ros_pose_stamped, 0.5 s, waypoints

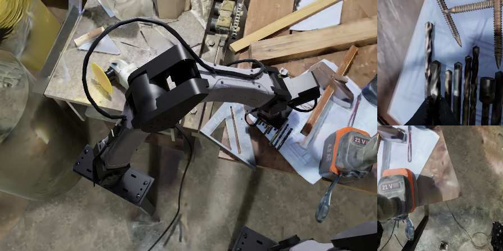R 273 -394 302, 44 2 -90, -1 -100 -2, 94. L 339 -63 25, 32 -4 -95, -15 -99 -1, 8. Camera -70 -31 801, 33 17 -93, 46 -89 0
right_pose: {position: {x: 0.2731, y: -0.3944, z: 0.3021}, orientation: {x: -0.974, y: 0.007, z: -0.227, w: 0.010}}
right_gripper: {position: 0.0940}
left_pose: {position: {x: 0.3386, y: -0.0626, z: 0.0245}, orientation: {x: 0.983, y: -0.077, z: 0.165, w: 0.006}}
left_gripper: {position: 0.0079}

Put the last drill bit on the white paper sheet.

right_pose: {position: {x: 0.2729, y: -0.3942, z: 0.3023}, orientation: {x: -0.974, y: 0.007, z: -0.227, w: 0.010}}
left_pose: {position: {x: 0.3391, y: -0.0632, z: 0.0299}, orientation: {x: 0.983, y: -0.076, z: 0.169, w: 0.006}}
left_gripper: {position: 0.0229}
